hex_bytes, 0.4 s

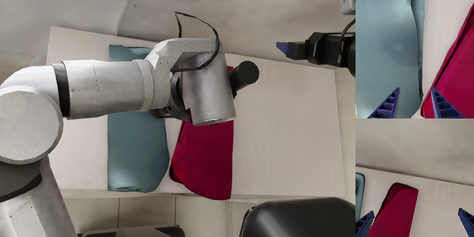R 417 517 304, -13 82 56, 98 3 18, 103. L 183 703 185, 4 99 12, 99 -6 12, 41. Camera 840, 27 93 23, 96 -28 0

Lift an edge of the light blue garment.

8008008008008008000007BD80CA248017E48039D5
